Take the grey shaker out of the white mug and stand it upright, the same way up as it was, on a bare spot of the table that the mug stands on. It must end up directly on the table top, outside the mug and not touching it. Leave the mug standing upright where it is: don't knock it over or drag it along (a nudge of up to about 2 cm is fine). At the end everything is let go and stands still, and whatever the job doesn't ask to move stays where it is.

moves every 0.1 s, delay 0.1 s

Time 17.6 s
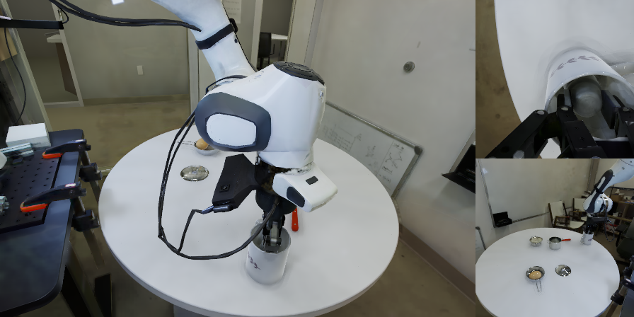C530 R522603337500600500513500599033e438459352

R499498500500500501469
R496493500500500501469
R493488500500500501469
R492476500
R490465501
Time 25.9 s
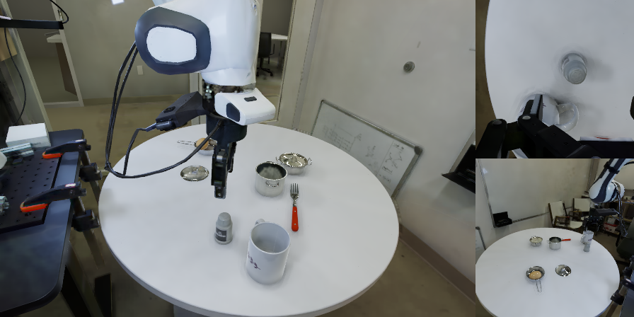C530 R499581356499600499513501599088e418433360

R502500501
hold
hold
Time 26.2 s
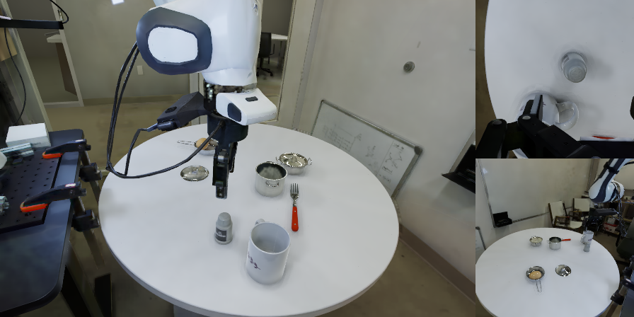C530 R499581356500600499513501599088e418433360

done
